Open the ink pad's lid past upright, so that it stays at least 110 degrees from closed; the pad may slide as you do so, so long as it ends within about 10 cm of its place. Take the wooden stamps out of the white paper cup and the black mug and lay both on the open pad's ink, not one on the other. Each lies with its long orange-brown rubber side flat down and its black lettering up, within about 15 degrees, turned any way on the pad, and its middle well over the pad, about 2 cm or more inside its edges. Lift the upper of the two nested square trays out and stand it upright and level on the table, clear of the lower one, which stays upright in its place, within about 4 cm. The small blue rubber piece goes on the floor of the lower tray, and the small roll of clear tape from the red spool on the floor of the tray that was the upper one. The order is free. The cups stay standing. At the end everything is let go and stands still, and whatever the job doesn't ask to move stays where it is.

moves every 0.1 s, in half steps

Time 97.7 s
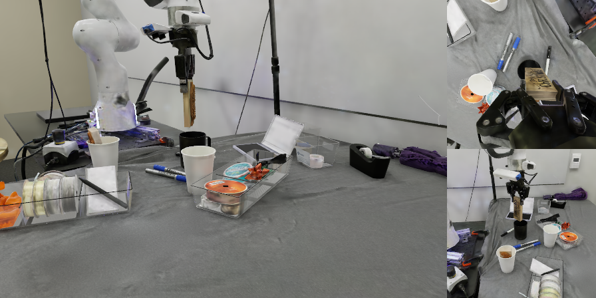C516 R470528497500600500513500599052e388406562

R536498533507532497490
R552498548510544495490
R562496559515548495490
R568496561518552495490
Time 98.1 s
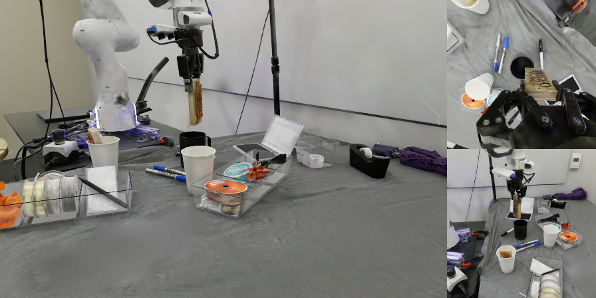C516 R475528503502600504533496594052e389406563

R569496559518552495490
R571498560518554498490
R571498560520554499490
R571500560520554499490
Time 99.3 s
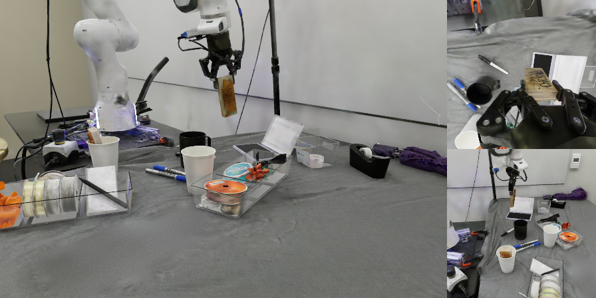C516 R499527527513597522589479540052e399406561

R572512558524552506490
R570516557524552506490
R570520557524552506490
R567524555525552509490
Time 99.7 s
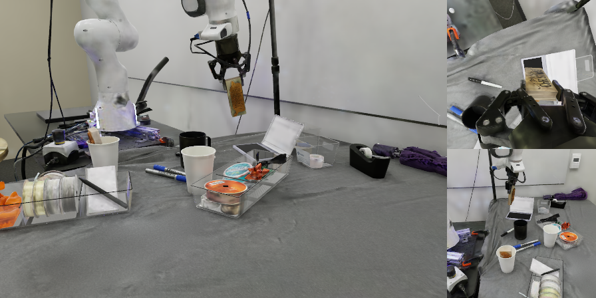C516 R507529535516595528597479514052e404406560

R565528554525552509490
R564536551527552510490
R563542550527552510490
R561552546528550511490
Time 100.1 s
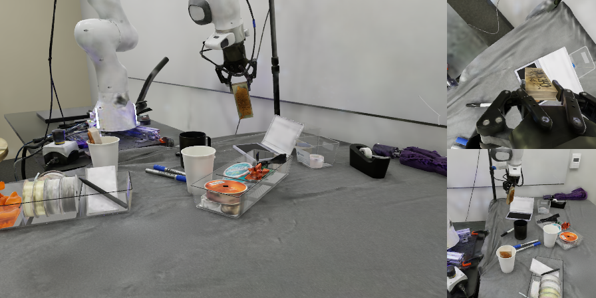C516 R513534542520592534598484487052e410407558

R557558544528550511490
R555566543529550514490
R555570543529550514490
R552578538525542514490
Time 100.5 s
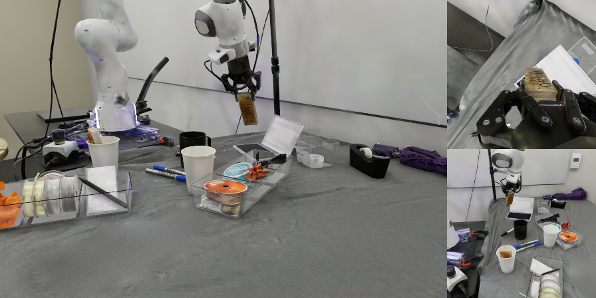C516 R518543547523589540592493462052e419410555

R546586532520534510490
R537584524515522507490
R530580517509514504490
R519568500507508500490
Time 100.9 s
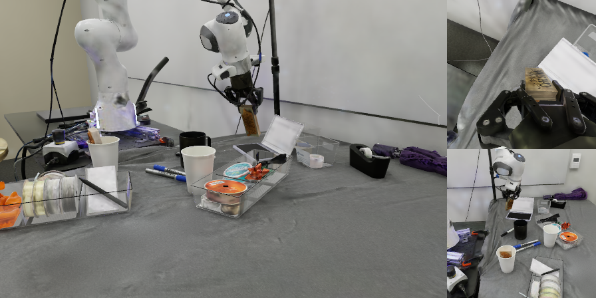C516 R520554549523588542588500452052e428414551

R513558487506504499490
R503550473505502496490
R498544463
R496544459
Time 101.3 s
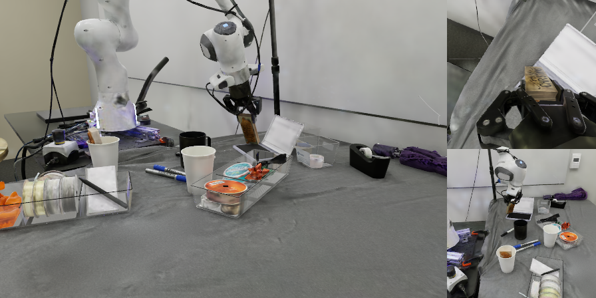C516 R519561545524588542587500451052e433416548

R493548460
R492558461
R492568464
R494574470
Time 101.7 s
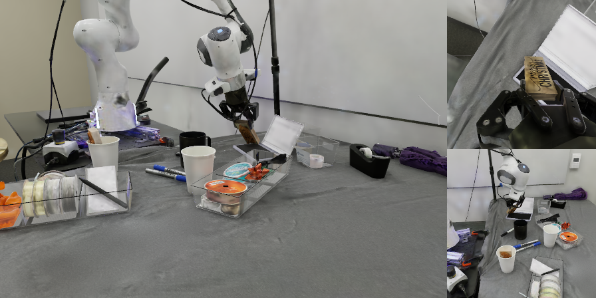C516 R516565538525587542587499451052e434418544

R496578476
R503568488
R508564495
R509556501
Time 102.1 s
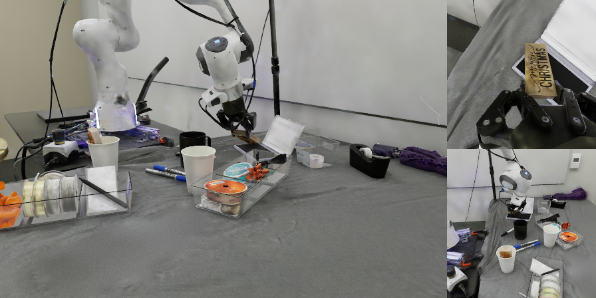C516 R514572534524587542587499451052e438422540

R509550501
R509538501
R510534499
R510532499
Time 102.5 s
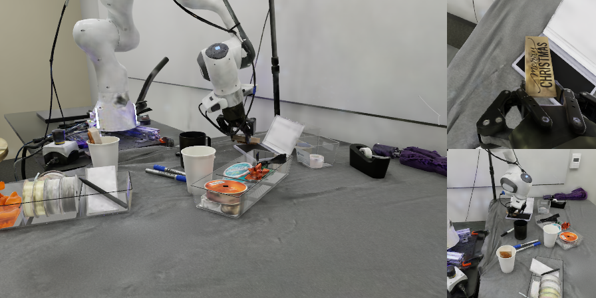C516 R514576534524587543588500452052e441424539

R508532498
R509532497
R509532497
R510528499
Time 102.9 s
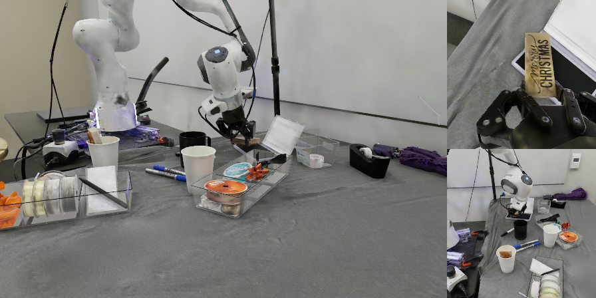C516 R514579533524587543588500452052e442426537

R510524499
R511518502
R511516502
R512514503
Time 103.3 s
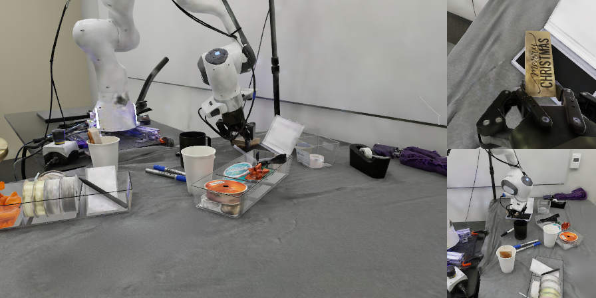C516 R513580533524587543588500452052e443426537

R512514503
R509512504
R508508503
R505504503
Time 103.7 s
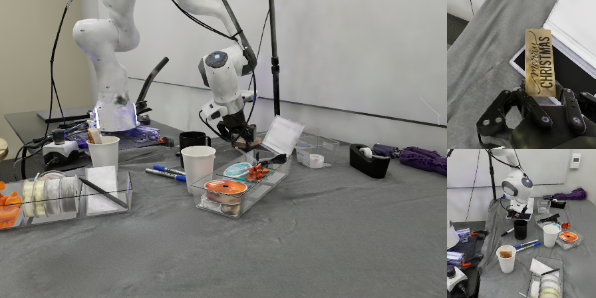C516 R515581533525587544587500451052e444428536

R503500502
hold
hold
hold
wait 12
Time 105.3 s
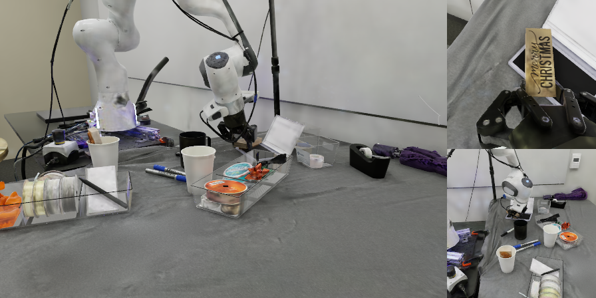C516 R515582533525587543587499451052e444428536

R497496501501500503514
R497498501501500503513
R497498501501500503513
R494500501501500503507
